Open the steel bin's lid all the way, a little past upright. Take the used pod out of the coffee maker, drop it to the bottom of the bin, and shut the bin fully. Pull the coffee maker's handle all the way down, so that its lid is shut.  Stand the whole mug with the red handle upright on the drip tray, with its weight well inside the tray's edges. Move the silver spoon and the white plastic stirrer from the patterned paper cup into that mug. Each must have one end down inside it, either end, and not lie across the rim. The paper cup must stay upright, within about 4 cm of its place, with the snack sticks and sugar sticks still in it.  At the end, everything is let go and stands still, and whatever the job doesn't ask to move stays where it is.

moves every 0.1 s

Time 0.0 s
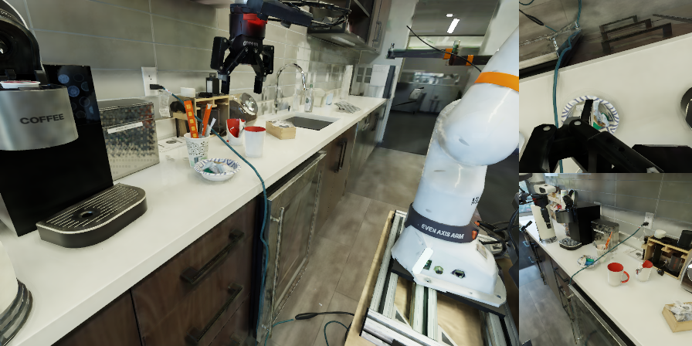C524 R489519394494600504427498432088e610444362

R481504512504495506460
R461508524508489513460
R445512535512484518460
R439516542515482519460
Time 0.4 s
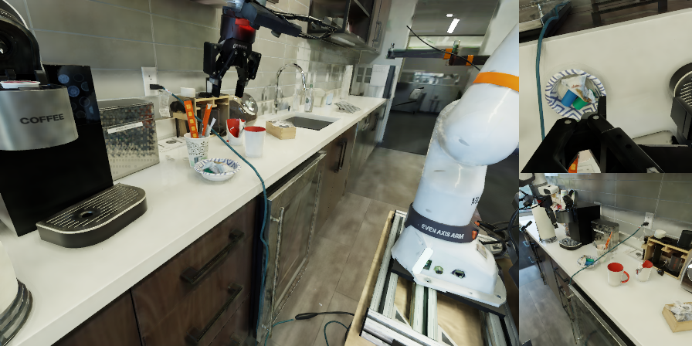C524 R478521400480597510434494425061e608444364

R436517545516481520460
R435516547516480521460
R431516548517480522460
R429517548517480522465
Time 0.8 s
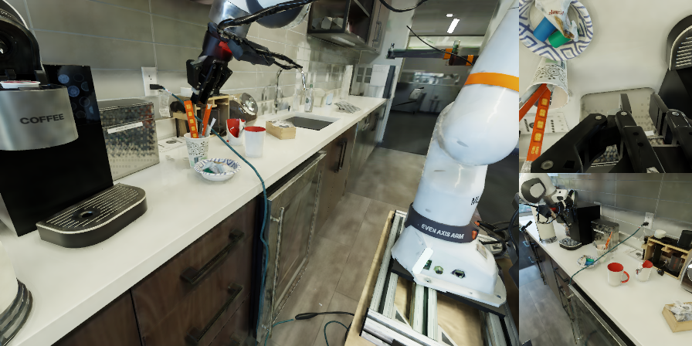C524 R458525412455588519451494413021e598444370

R429519545516482521475
R429520542515484520485
R432520538513488518495
R432518534511491516500
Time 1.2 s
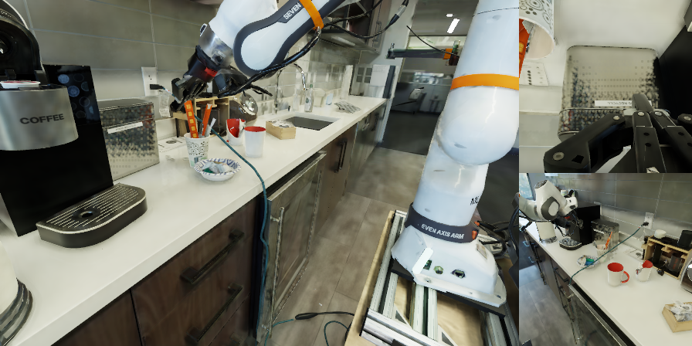C524 R440532424436574523465499406000e583447380

R433518531508494515500
R433518527506497514500
R439517520504498513500
R444515515504498511500
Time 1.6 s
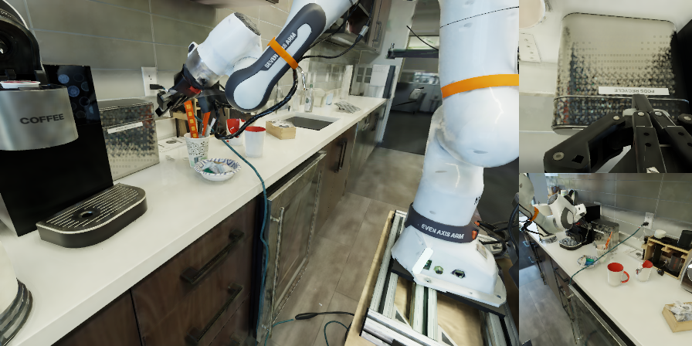C524 R425538432427564524468499405000e567454388

R455509509503498509500
R465503508503499507500
R477498506503500505500
R485494505502500504500
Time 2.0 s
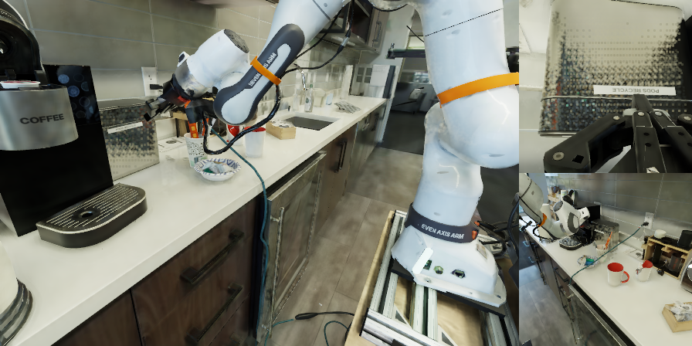C524 R417542434423559525469500405000e558460388

R490493502501500503500
R493493502
R495494502
R495495502
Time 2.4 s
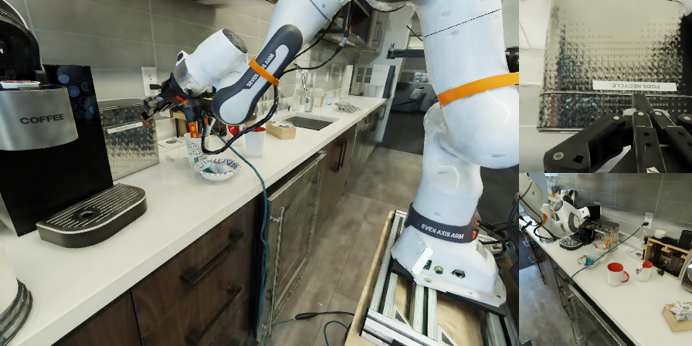C524 R415541434423558525469500405000e557460388

R496497502
R497499501
hold
hold
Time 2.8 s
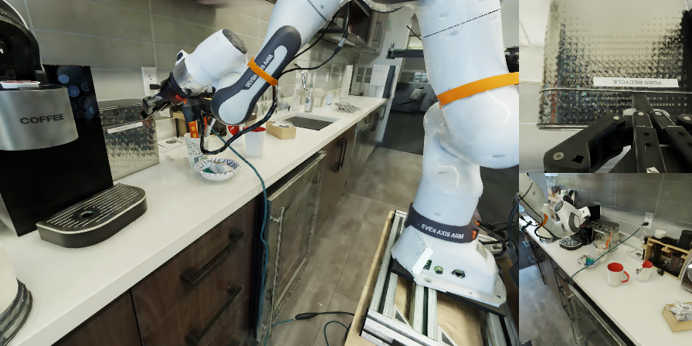C524 R414540434422557525469500405000e557461388

hold
hold
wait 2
R485499500501499501500
R469499500501498503500
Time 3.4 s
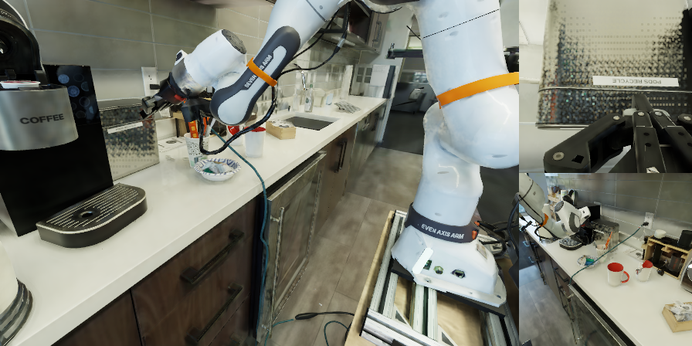C524 R413540434422557525469500405000e556462388

R463499501501498503500
R462501502
R469502505
R476501509
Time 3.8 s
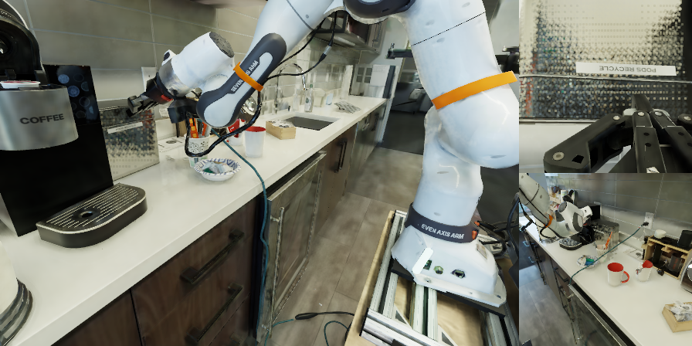C524 R404539433419554524471500404000e550466390

R484501509
R489500508
R494500506
R497501504
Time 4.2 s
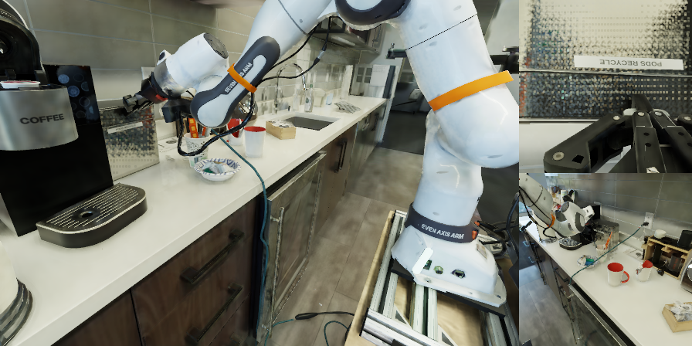C524 R400539435419553524471499404000e548469392

R499502503
R500502503
R501502503
R501501503
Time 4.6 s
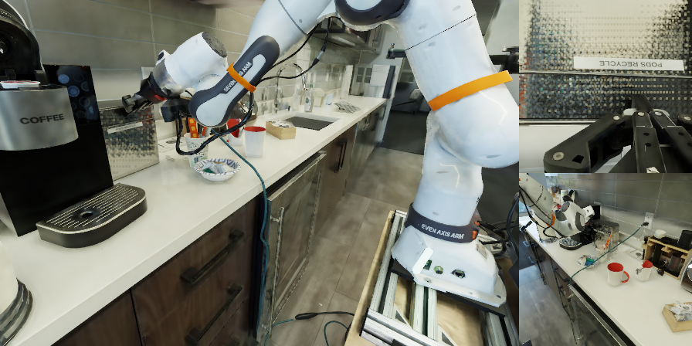C524 R400539435419554524471499404000e548469392

R501500503
R501500502
R501499502
hold
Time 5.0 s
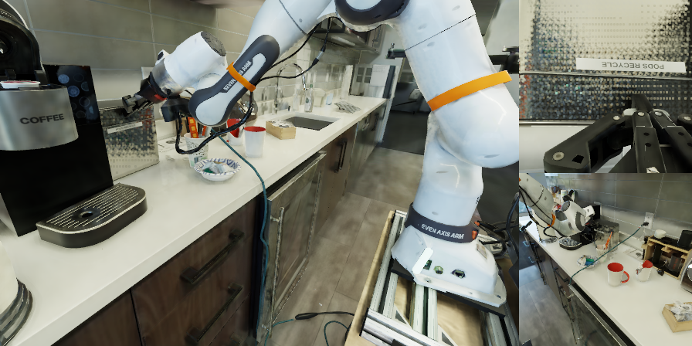C524 R400540435420555524471499404000e549469393

hold
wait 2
R499496500
R498493501
R496490501
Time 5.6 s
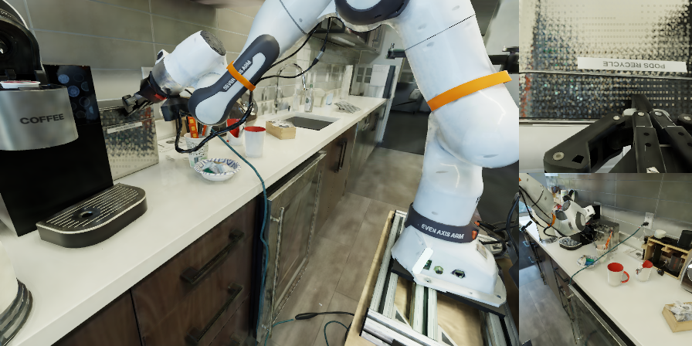C524 R400539436420555524471500404000e549469393

R495488502
R495485502
R494484502
R493481502
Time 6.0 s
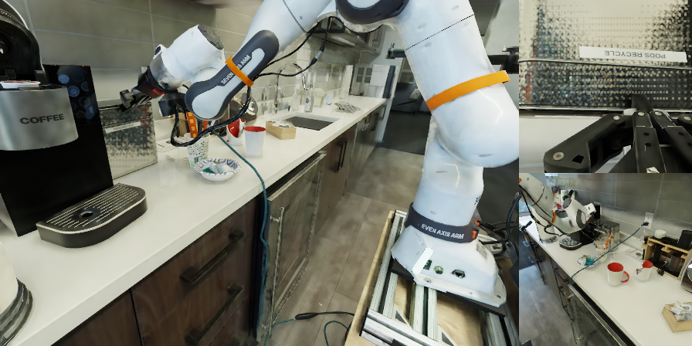C524 R398536437420555524471500404000e549469395

R492478502
R487475503501500502500
R482473504501500503500
R475473506501500505500
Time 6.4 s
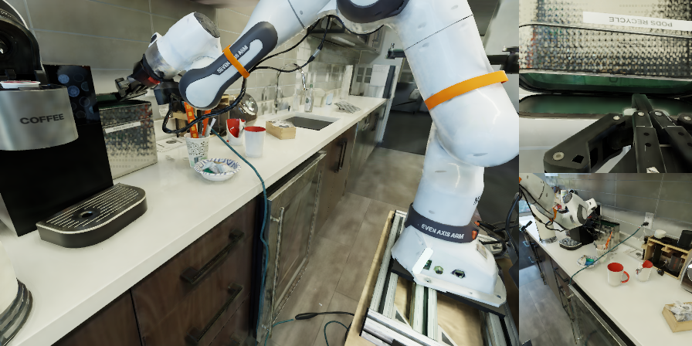C524 R395528439419553526470501405000e550470396

R468475509501500506500
R461482512501500507500
R456488515501500508500
R452497516501500509500
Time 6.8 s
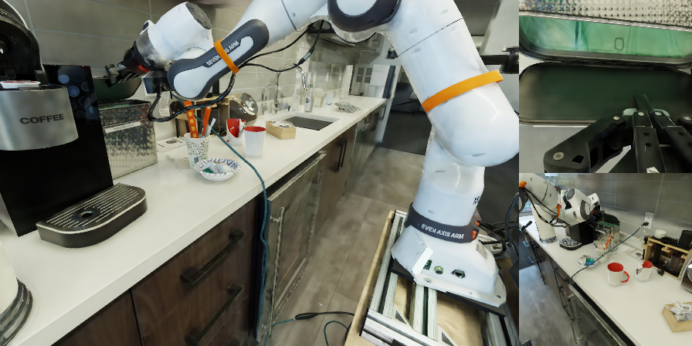C524 R387520443417548527470502405000e546475399

R449504517501500510500
R449510516501500510500
R450513514501500510500
R457512509501500509500
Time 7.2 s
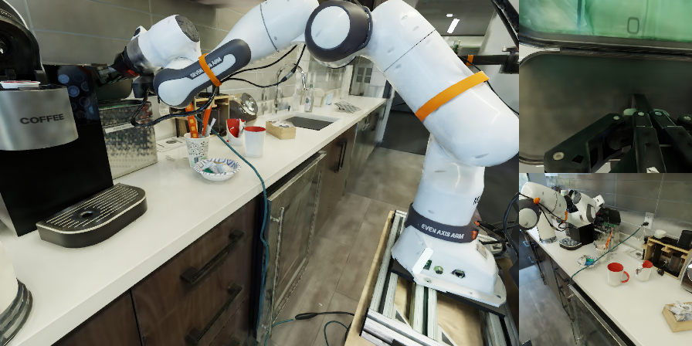C524 R376521449414542529469501405000e538488402

R464510504501500508500
R474507499500500506500
R482504494500499504500
R487502491499499503500
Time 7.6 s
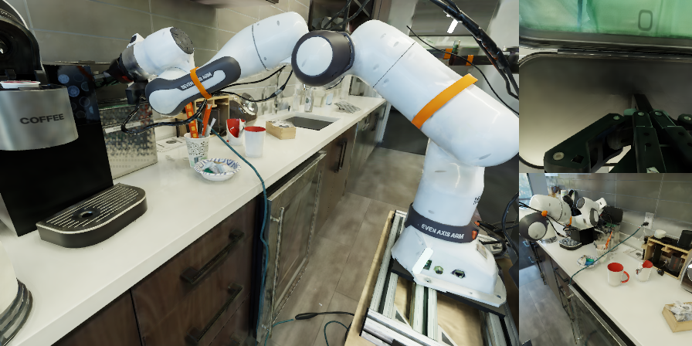C524 R371523452412537530468501405000e534499403

R490502489
R492503489
R493505489
R494506489
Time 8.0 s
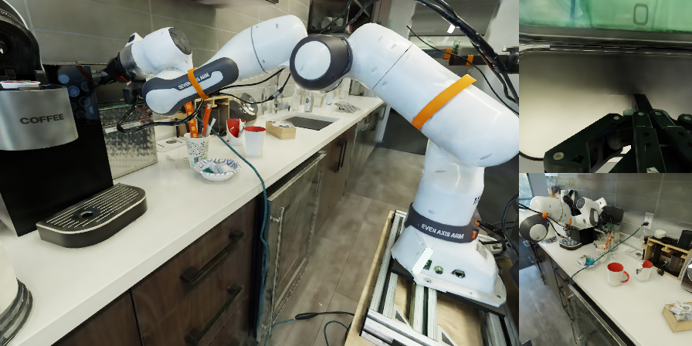C524 R369522451411536529469500405000e533501403

R496505492
R498502497
hold
R501498503
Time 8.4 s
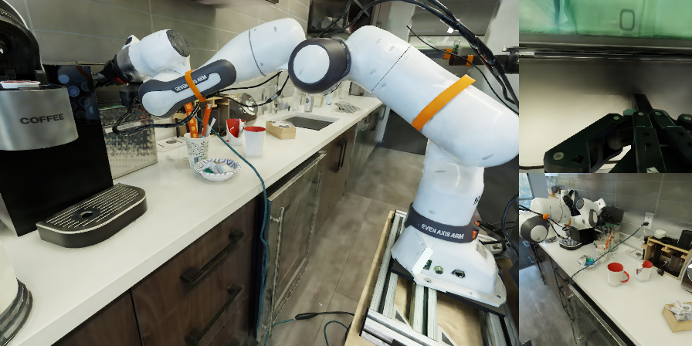C524 R368523449411536528469499405000e532503402

R502499503
R502500503
R502501502
hold
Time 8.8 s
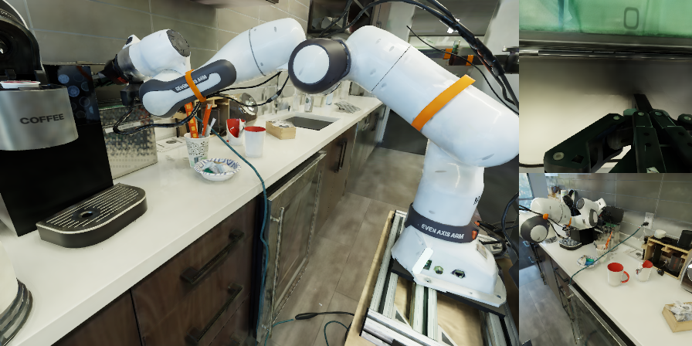C524 R368523450411536529469500405000e532503402

hold
hold
hold
hold
R517493493499501497540
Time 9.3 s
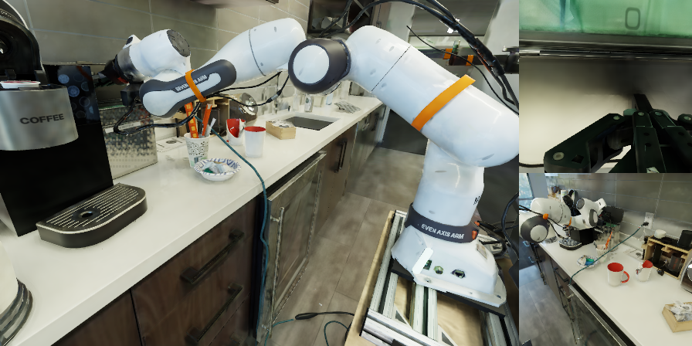C524 R368523450411536529469500405002e532501402

R525490493498502495540
R548480487496504491540
R567472481495505488540
R583469475494506485532
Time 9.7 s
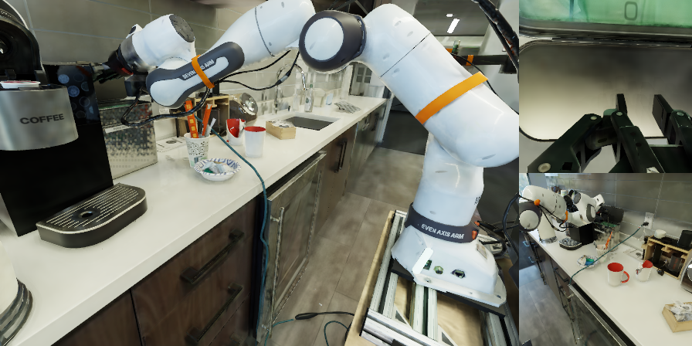C524 R376515448414540531466500406037e538487399

R592474463493506482523
R597492452491506478513
R595507437491505477500
R589506427492503479500
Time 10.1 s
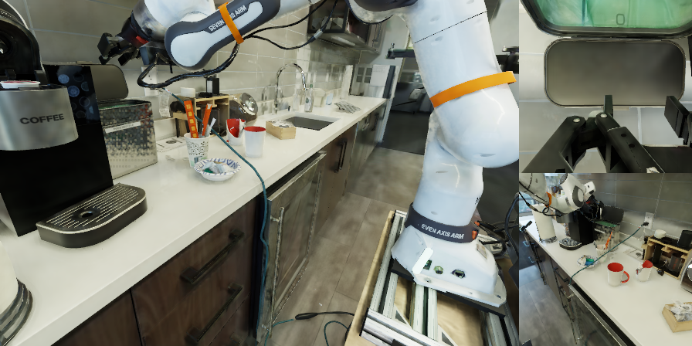C524 R396505438423555533460499408055e555463390

R580496421493502482500
R574488420494502484500
R563486419494502485500
R553487418495501486500
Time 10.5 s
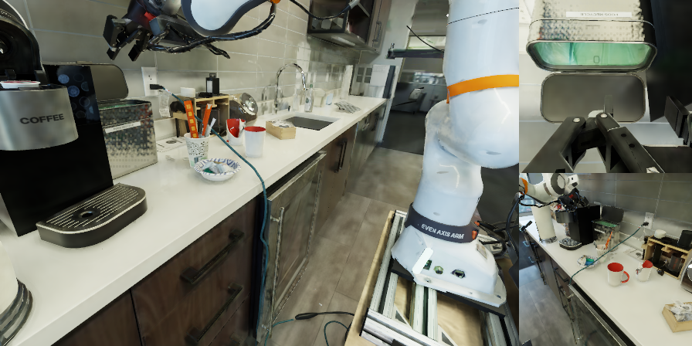C524 R414501416433568530458499409055e572451381

R536490418495501487500
R522493418494501487500
R503498418494501488500
R487499419494501488500
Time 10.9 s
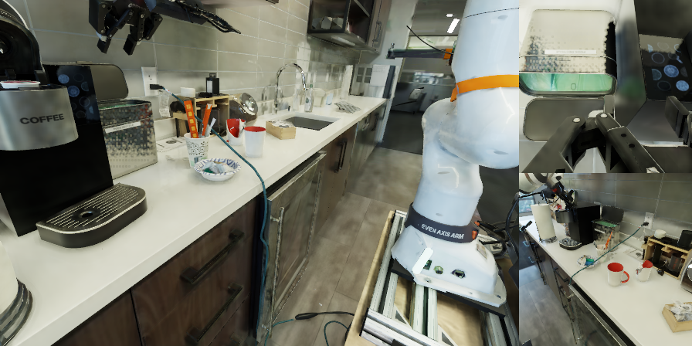C524 R422499392443578527457500410055e577448376

R471500419495501489500
R459502418494501489500
R451508426495501491500
R448513435495502493500
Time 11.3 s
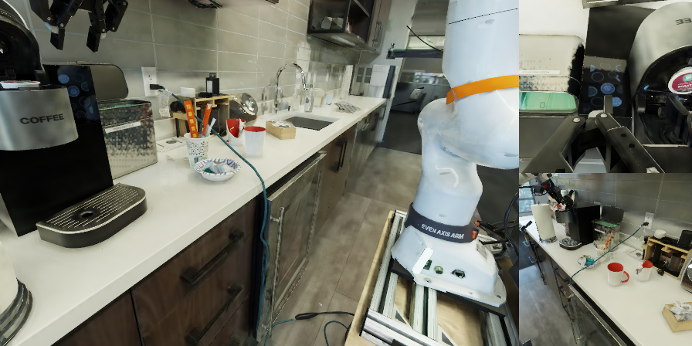C524 R416500368453585523457501410055e566453372

R451517454497502496500
R456519470
R465514484
R474508491
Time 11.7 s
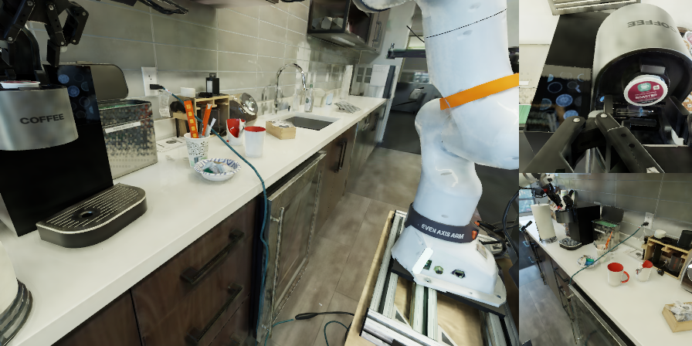C524 R406507358456587520457499410055e553462369

R483501495
R489496497
R493494498
R494494499
